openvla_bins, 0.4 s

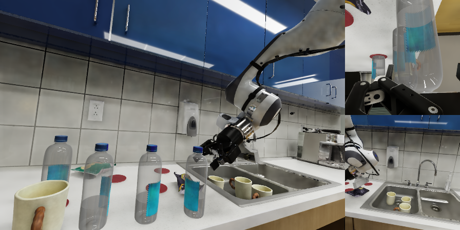R 94 156 444, -78 51 -37, 40 -5 -91, 87. Camera 271, 8 -99 6

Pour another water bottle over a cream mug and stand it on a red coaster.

117 136 122 128 128 128 255
